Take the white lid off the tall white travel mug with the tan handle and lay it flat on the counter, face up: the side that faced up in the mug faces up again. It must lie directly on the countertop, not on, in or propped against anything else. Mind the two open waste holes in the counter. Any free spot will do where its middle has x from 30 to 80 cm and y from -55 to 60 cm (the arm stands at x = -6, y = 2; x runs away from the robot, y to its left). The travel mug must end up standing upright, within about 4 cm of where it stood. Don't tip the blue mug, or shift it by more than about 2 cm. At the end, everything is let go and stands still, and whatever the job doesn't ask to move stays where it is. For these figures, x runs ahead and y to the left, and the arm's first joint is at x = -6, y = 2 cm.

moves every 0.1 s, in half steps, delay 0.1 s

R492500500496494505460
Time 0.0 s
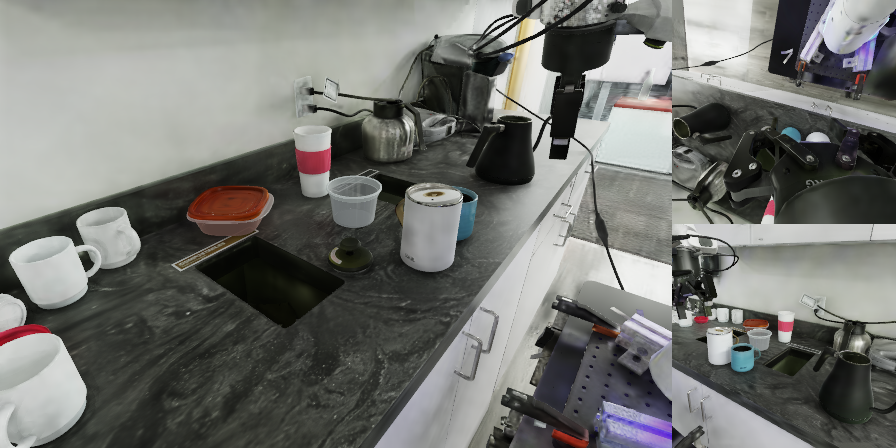C528 R582540381520597515453522415088e657455291

R483502501493486508460
R466504501489474518460
R454504499483466524463
R446506499479460529473
R444506498478458531483
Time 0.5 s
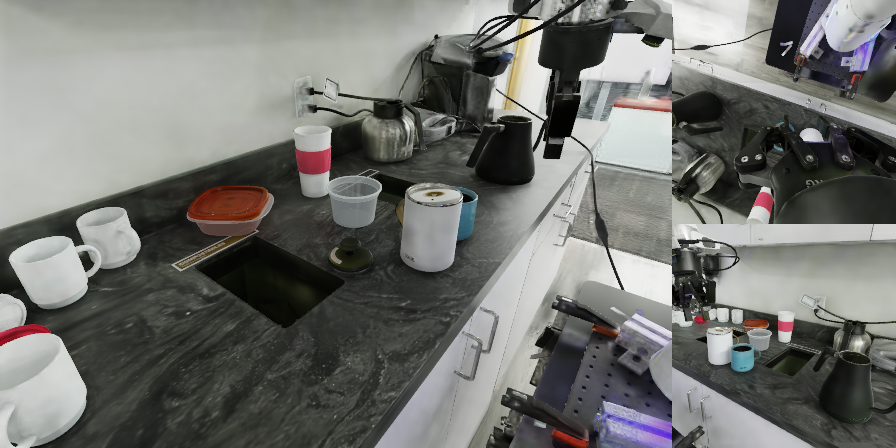C528 R578540381512599512462515409048e659455294

R442506500478458531494
R440506499478456531500
R439504501478456531500
R439502503479456529500
R440500505479456529500
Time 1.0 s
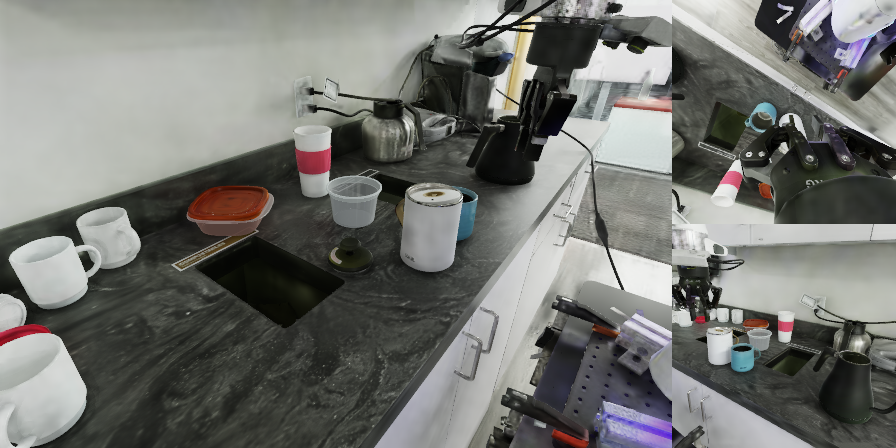C528 R569542381491600499486498401037e663455302

R440498507481456530500
R439498509481458530500
R439498509481458530500
R439498509479458529500
R438498511479456529500
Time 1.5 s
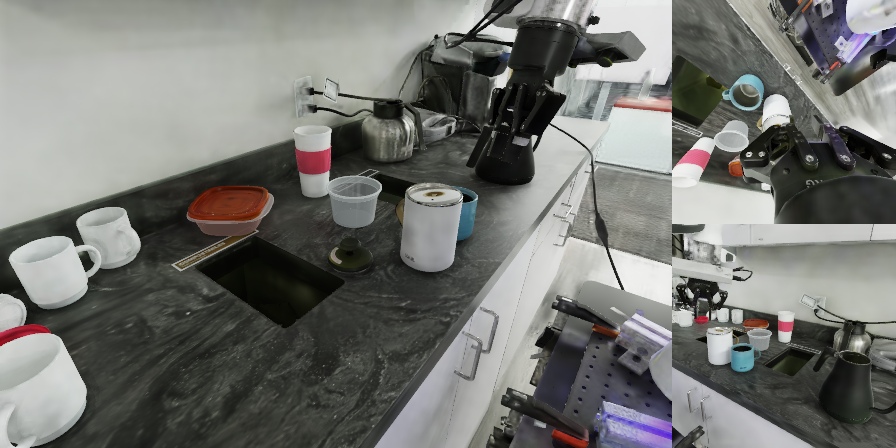C528 R560543380476595483514486402037e664452315

R438500513481456530500
R439500516481456528500
R441500516483460528500
R447500516484464525500
R458500515488470519500
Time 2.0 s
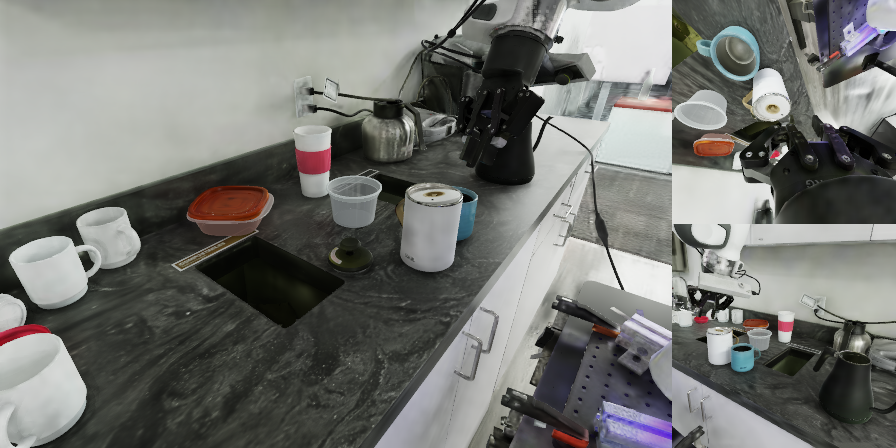C528 R550543379466587463542479412037e661449330

R465498513492478514500
R472496511493484508500
R477496508494488507500
R477496506494490505500
R479496506494490505500
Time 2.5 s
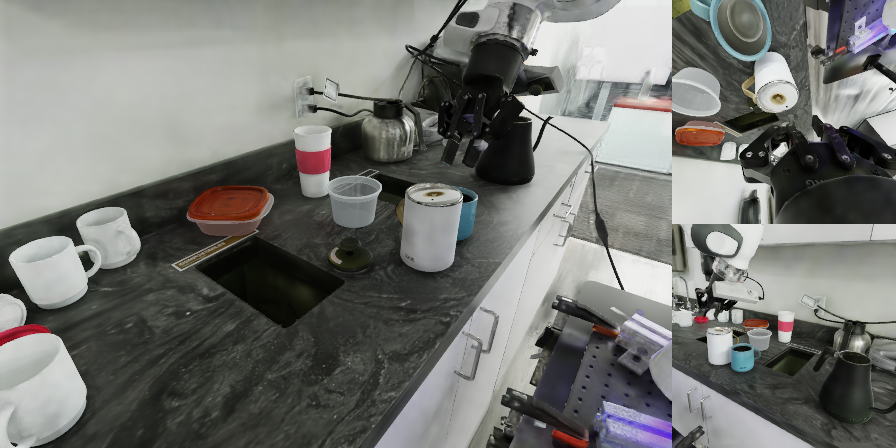C528 R544545380464582456552479417037e655447338

R479496506494490505500
R486496506497492503500
R492494506498494501500
R496492505
R496492505
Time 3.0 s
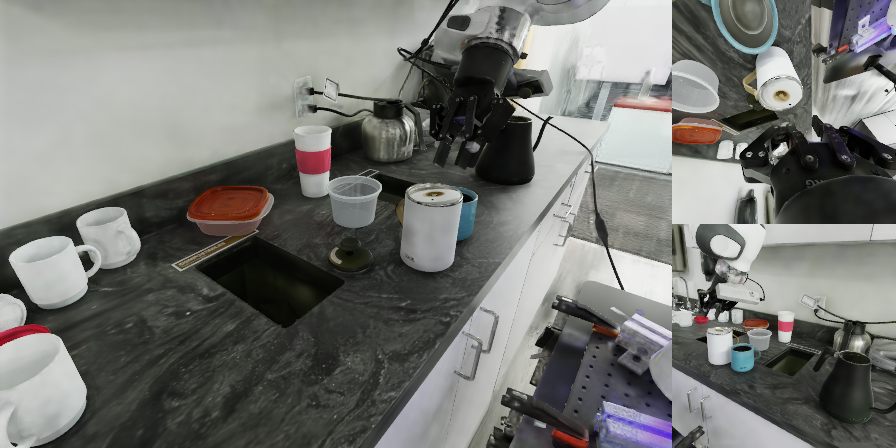C528 R541545381464582455555479419037e652447340

R497492503
R497492503
R499492504
R499496502
hold
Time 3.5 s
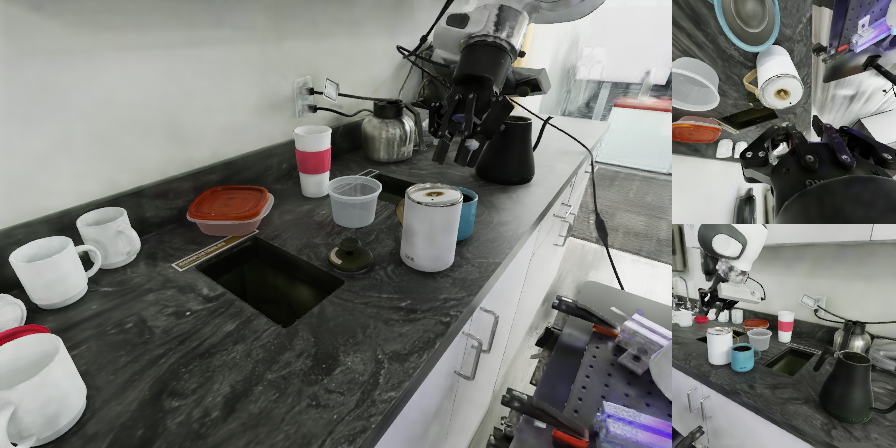C528 R541544381464581454556479420037e651446341

hold
hold
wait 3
R499516502
R499530504
R498530506
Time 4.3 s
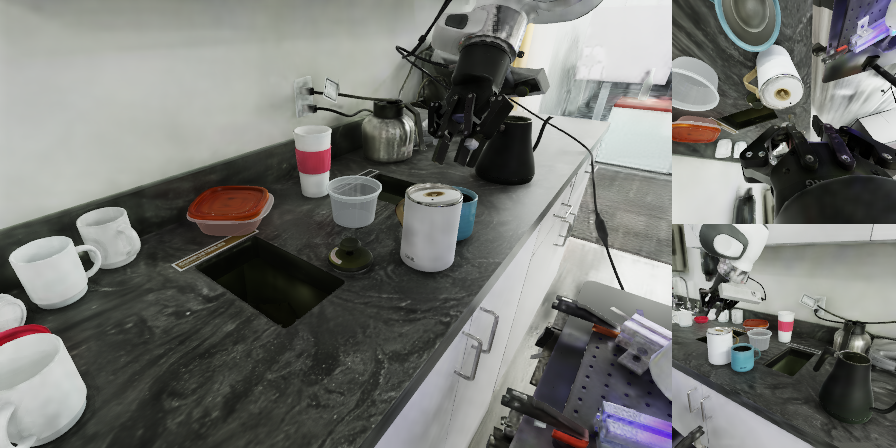C528 R541545381465581453557478421037e650446341

R499536504
R497538503
R495538503
R495538503
R496534501
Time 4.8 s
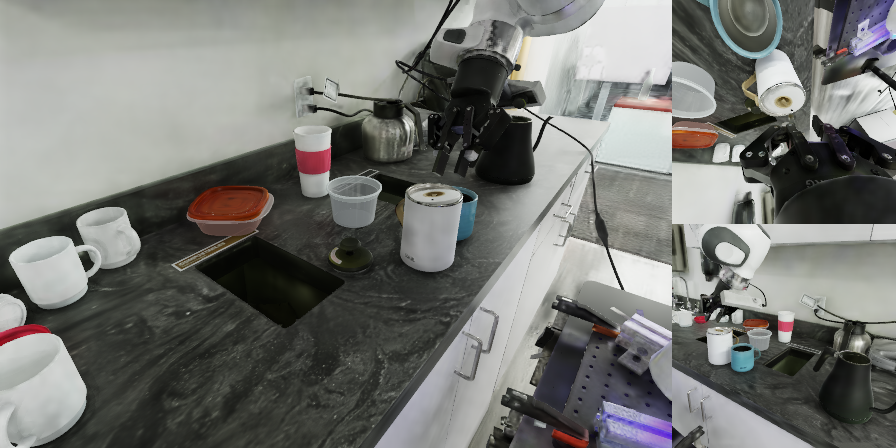C528 R542549381466580451557477421037e647445342

R496526501
R494526498
R494526498
R496528499
R496526499
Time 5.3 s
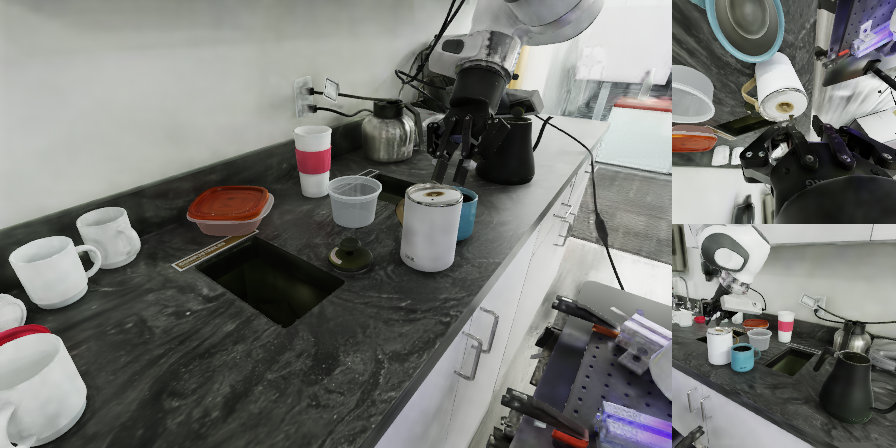C528 R542553381466580451557477421037e645445343

R496520499
R496514501
R496512501
R496512501503504503500
R496512501503504503500
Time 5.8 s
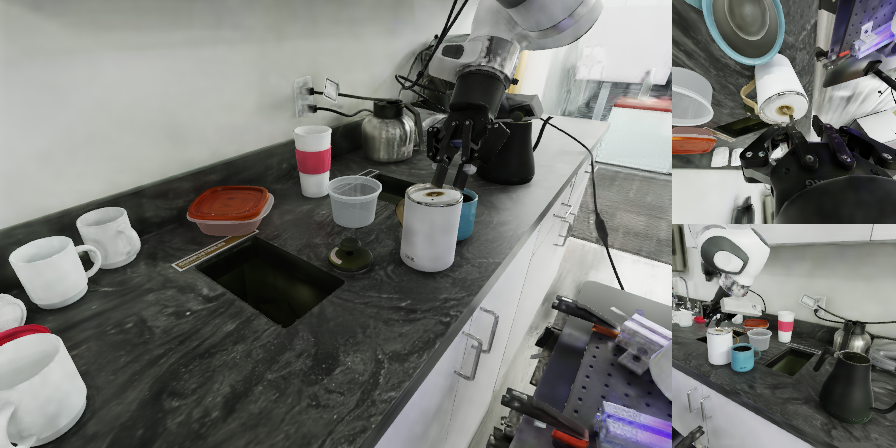C528 R542554381466580451557477421037e644445344

R496510499
R499506498
R499500498
hold
R498496499
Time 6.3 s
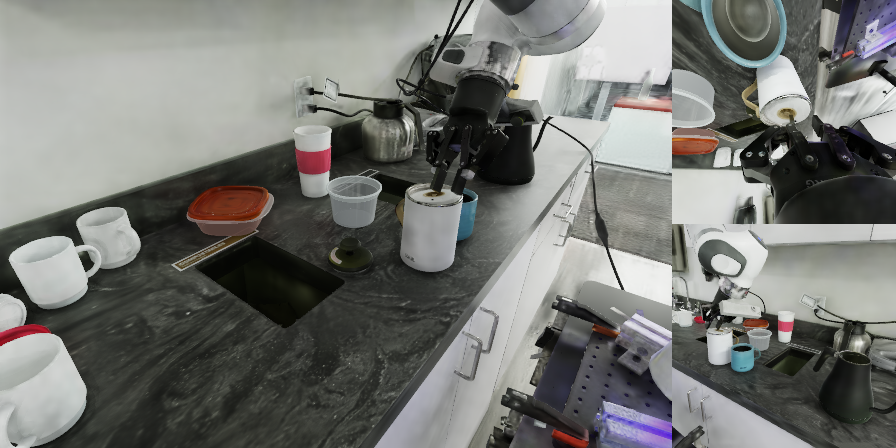C528 R542556381465581453556478420037e644445344

R498496499
R498496499
R499496498
R499496498
hold
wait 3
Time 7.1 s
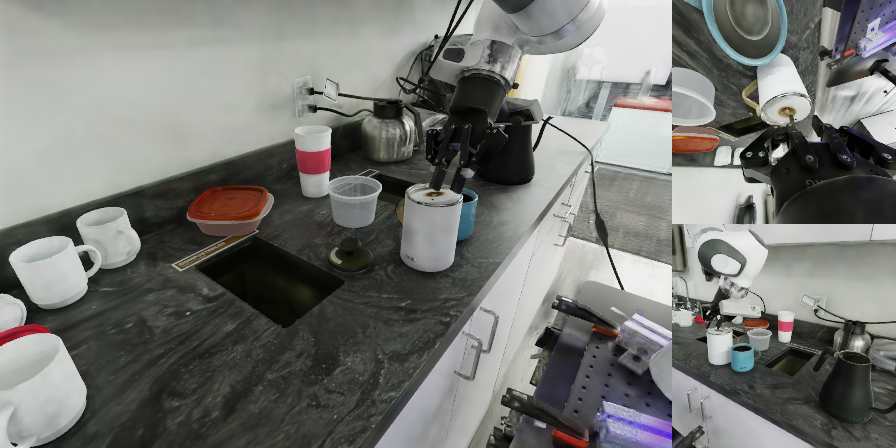C528 R541556381464581453556479420037e645445344

hold
R502504501
R504508501
R504510501
R504514501
R501514502
R501516502
R501514504
R501514504
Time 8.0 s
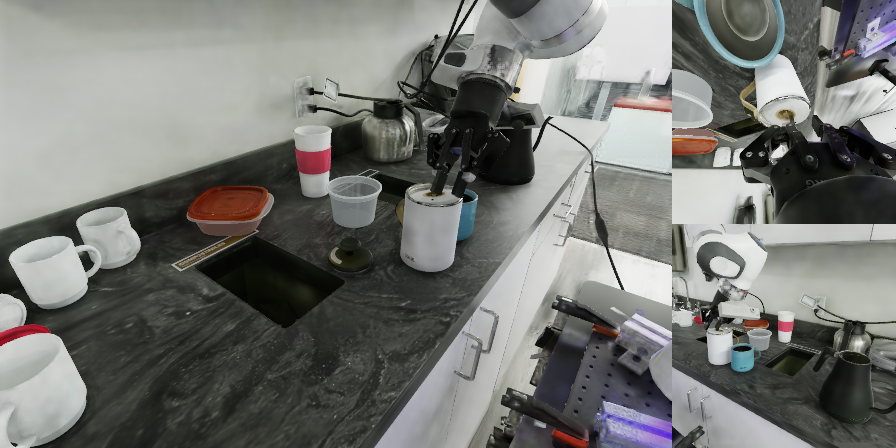C528 R542557380464580453556478420037e645445344

R501512504
R500510506
R500510506
R500508506
R500508506
R502508507
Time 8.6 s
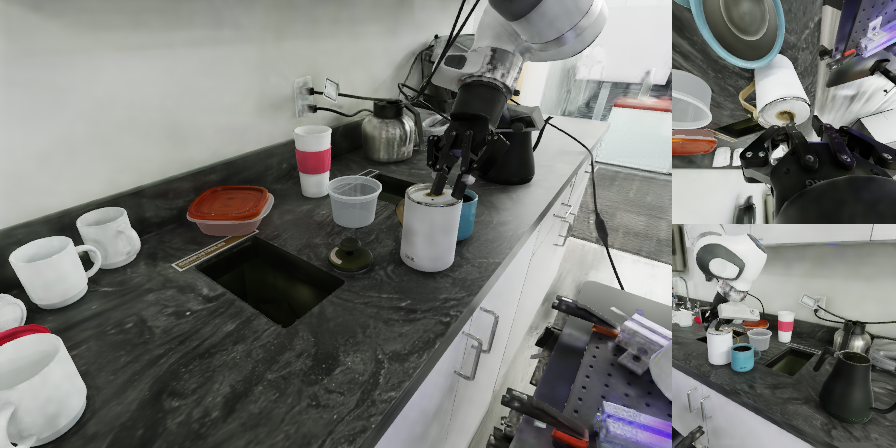C528 R541558380463580453556479420037e645445344

R502508507
R501506504
hold
hold
hold
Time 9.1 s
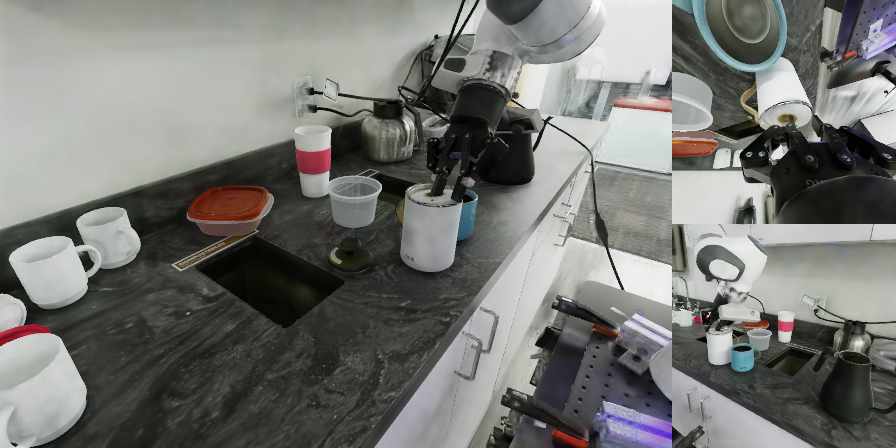C528 R542559381464581453556479420037e644445344

hold
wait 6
R500496500500500500463
R500498500500500500463
R501498498500500500467
R501498496500500500470
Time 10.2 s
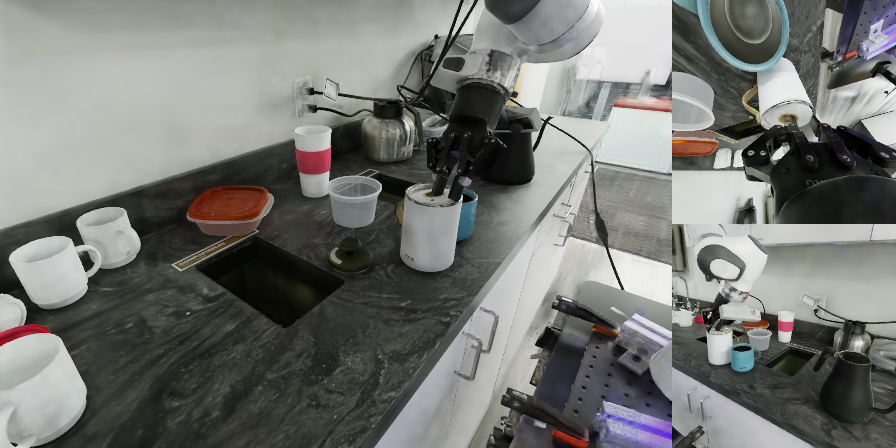C528 R541559381464581453556479420030e643444344

R501498496500500500470
R501498496500500500470
R501498496
R501498496
R501498496
R501498496
R502496499492500498490
R502492501487500494490
R501488502479500492490
R497486510478500489490
R496480513484500491490
R496476515492500491490
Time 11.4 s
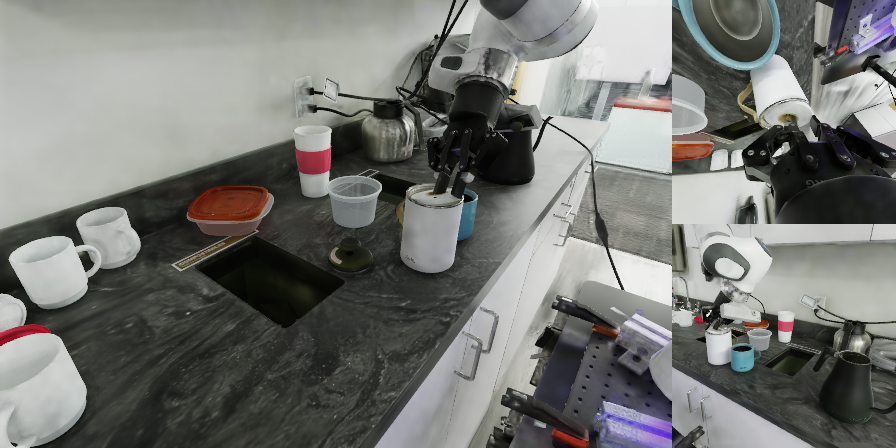C528 R542557380466577446556471422030e641444345

R497464512495500494490
R497454510
R498448508
R500444506
R505456506
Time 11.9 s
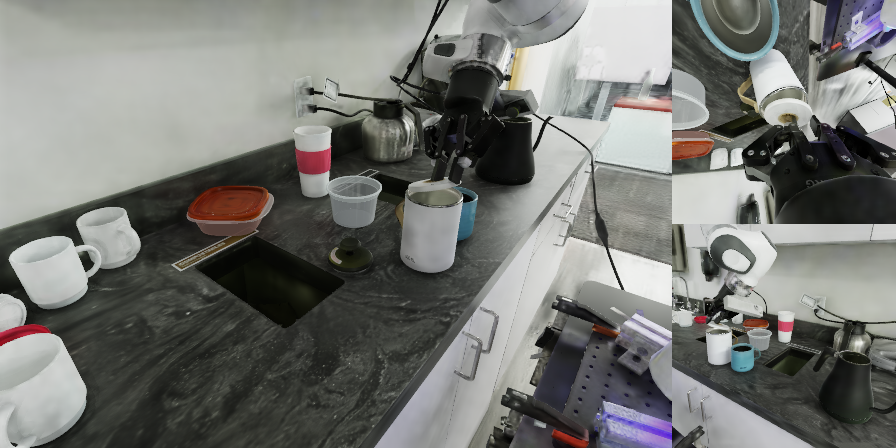C528 R541551381467576444556468424030e640444345

R509470505
R510484503
R510490503
R510494503
R510494503
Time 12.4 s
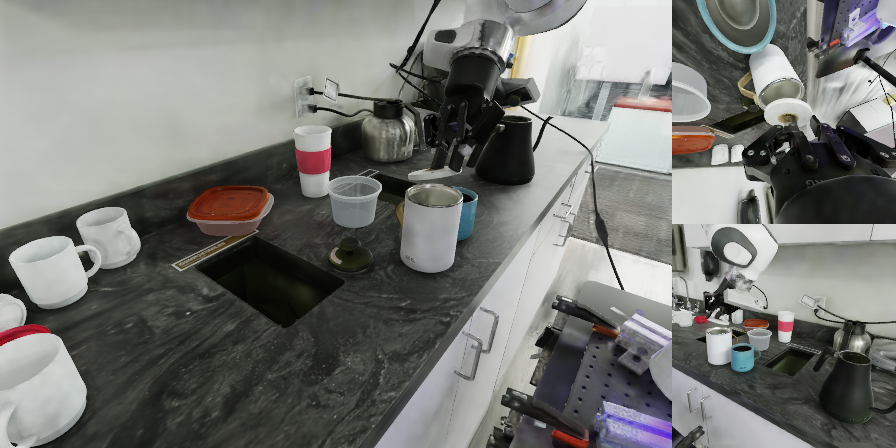C528 R540547381467576444556468423030e642444345

R508494502
R503494503
R501496502
hold
hold
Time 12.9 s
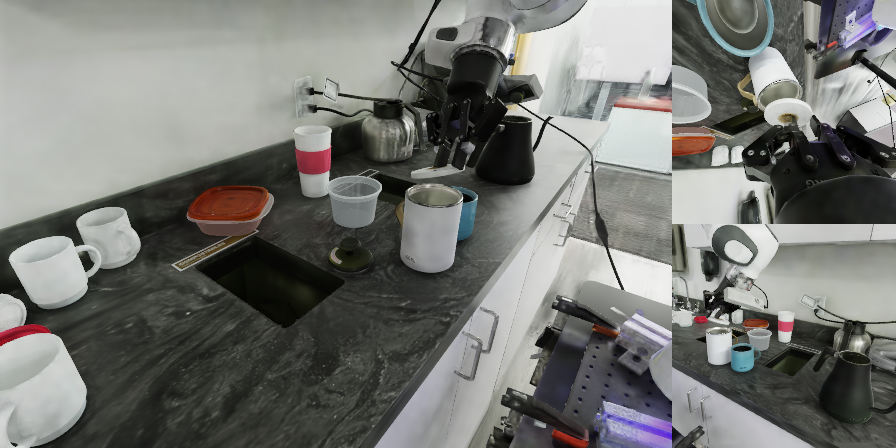C528 R541546381468576444555467423030e643444344

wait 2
R511490512506500502490
R524480524511500505490
R542484541514500508490
R555492554518502511490
R562502558519502514490
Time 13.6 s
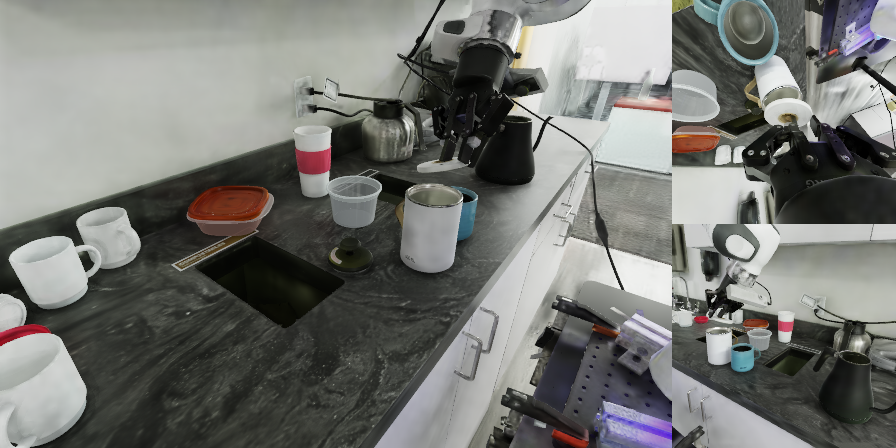C528 R544545385468579447556471422030e645445343

R564512558520500516490
R562522558520498518490
R558528557522498519490
R556536558522498519490
R553540559524498519490
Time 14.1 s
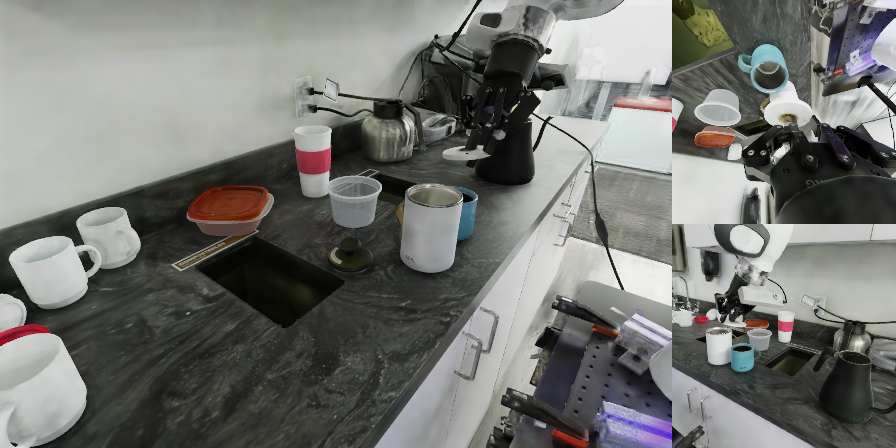C528 R558545397464583457556482419030e654447339

R552540559524498519490
R552544557518498516490
R552548557515496513490
R550550556511496512490
R546560557510498509490
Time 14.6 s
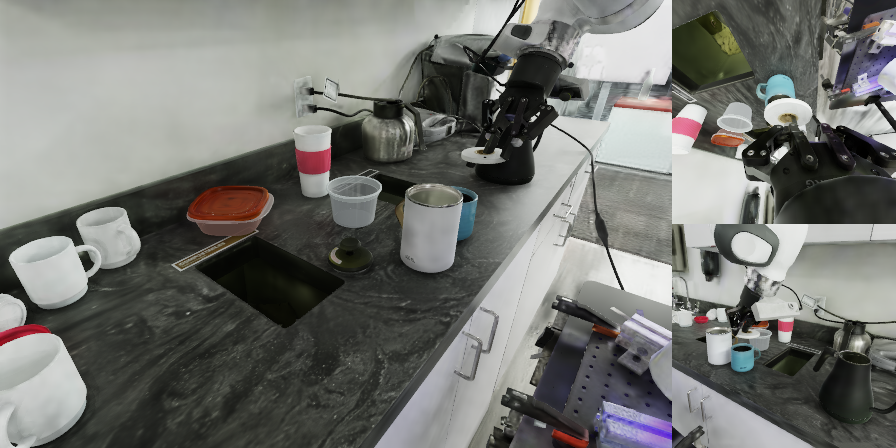C528 R572552409458584466557495418030e659450338

R541568558507498506490
R539574559508496502490
R530586553506496500490
R524594547507496498490
R518600539507496498490
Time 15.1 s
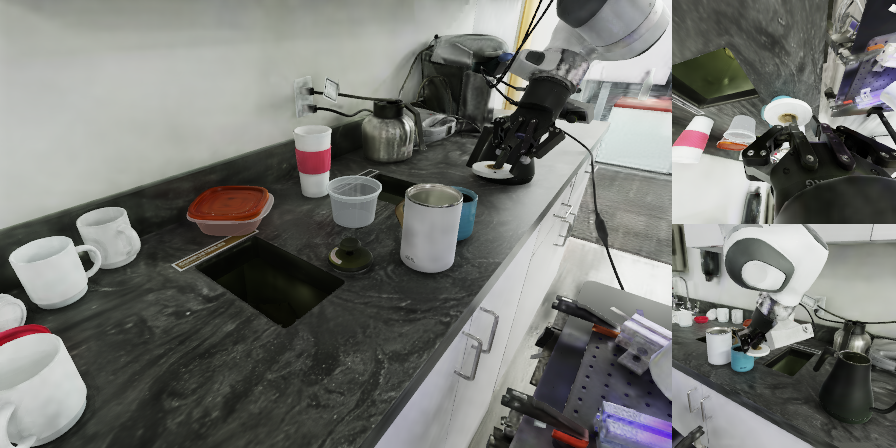C528 R580562416454582467556498417030e660451344

R512596531507496498490
R507588525509496498490
R504574522509498498490
R501552519508498500490
R497544516508498502490
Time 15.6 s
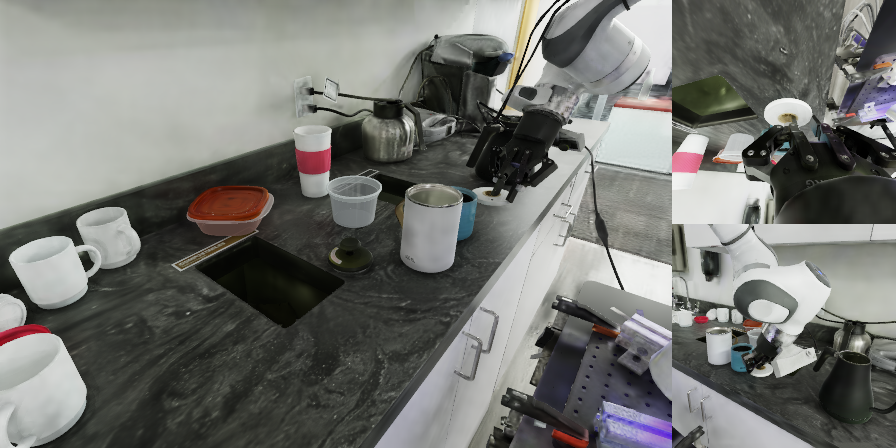C528 R583579419456583466557497418030e658454355

R496540515507498504490
R494540515507498504490
R492536514507498506490
R492528514507498506490
R492524514507498506490
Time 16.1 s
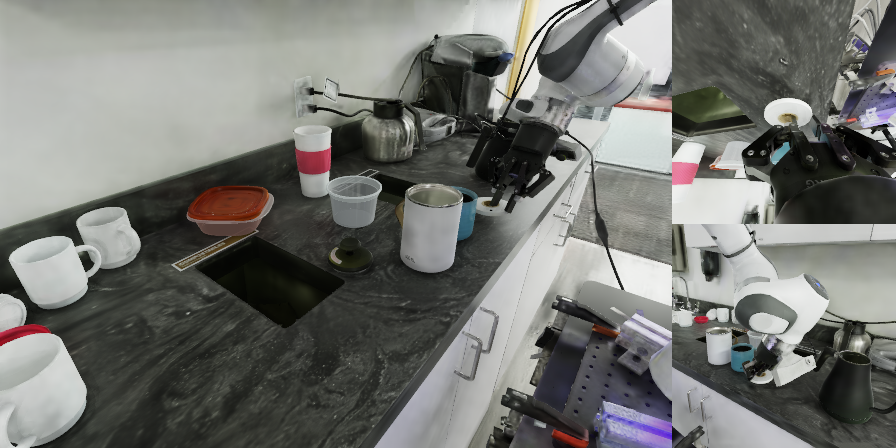C528 R584584419457584466557496418030e658456358

R494526515507498504490
R493526517507500504490
R493526517507500504490
R491524516507500504490
R492520514507500504490
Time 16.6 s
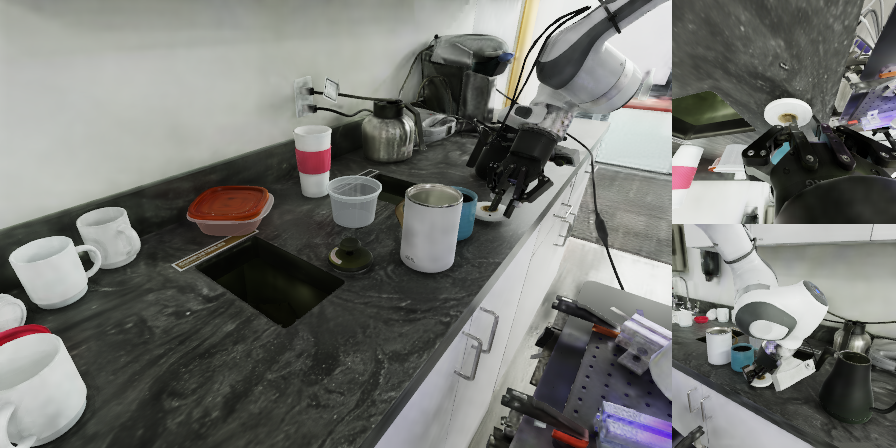C528 R584587419457584466557497418030e658457360

R492516514507500504490
R494512515507500504490
R494512515507500504490
R494512515505500504490
R495510511505498504490
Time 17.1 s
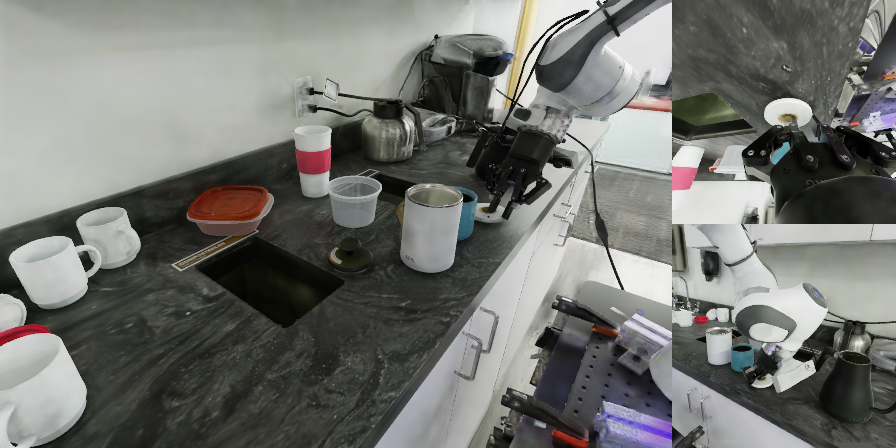C528 R583588420456584467557498418030e659458361

R496506507
R498502506
hold
hold
hold
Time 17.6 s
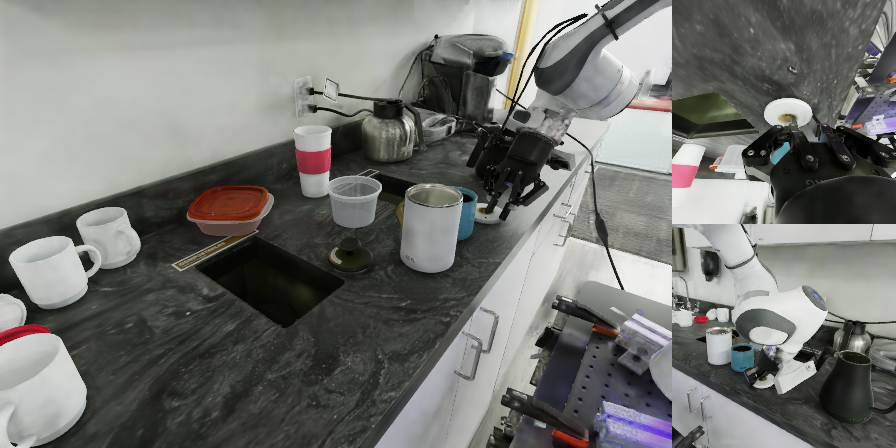C528 R582589421455584469558500419030e659459362

R502500501500500500514
R502498501500502500510
R502496501500502500510
R502494499
R501486498
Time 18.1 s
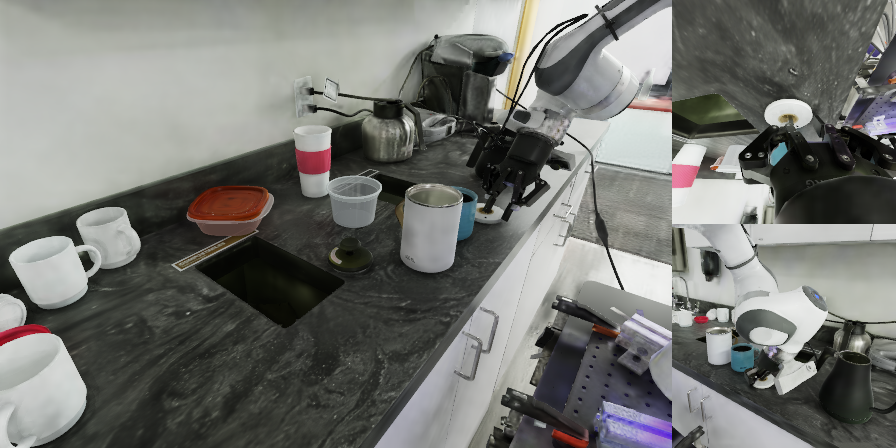C528 R583589421455584469558501418040e659459362

R501478498
R501458496
R499440496
R502422492
R504412485494500498500
R507432483493502496500
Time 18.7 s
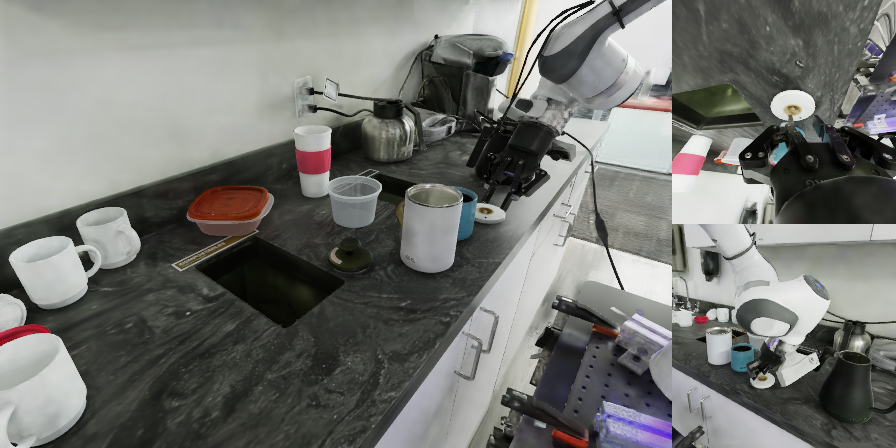C528 R582584423454584471558504419040e660458359

R508456481492502493500
R506476479492502493500
R503484476492502493500
R502486478492502493500
R505488476492502493500
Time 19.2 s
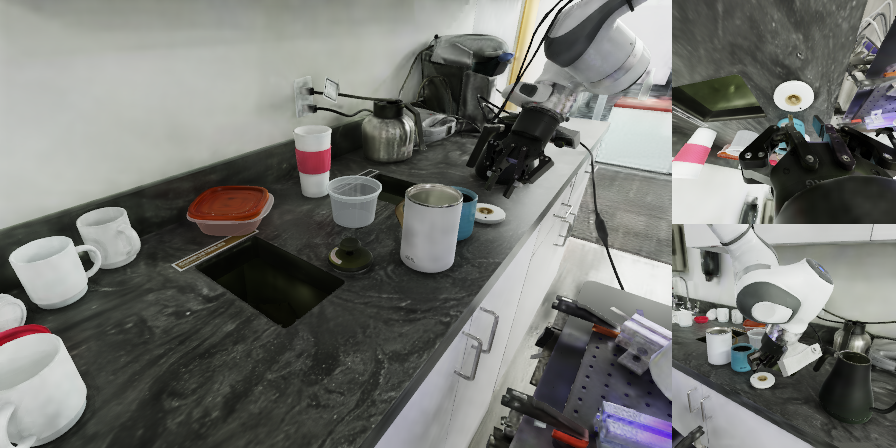C528 R582577423453584471558505419040e661456355

R506492481493500494500
R506496487495500494500
R504500493
R501502496
hold
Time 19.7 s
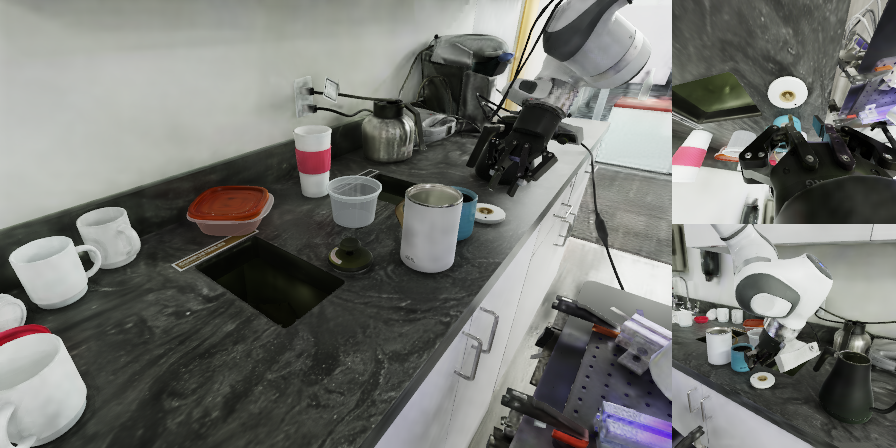C528 R583575421456584469558500418040e658454353

hold
hold
hold
hold
hold
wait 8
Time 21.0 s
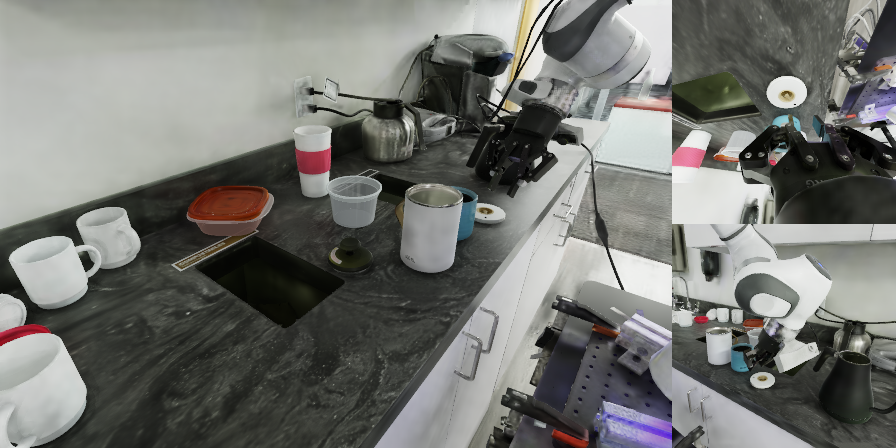C528 R582575421456584468558500419040e658454353

hold
hold
hold
hold
hold
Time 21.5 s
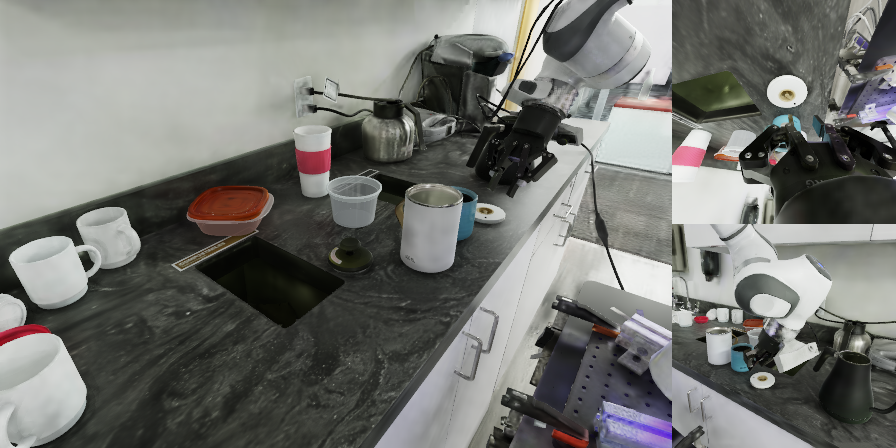C528 R582575421455584468558500419040e658454353

done
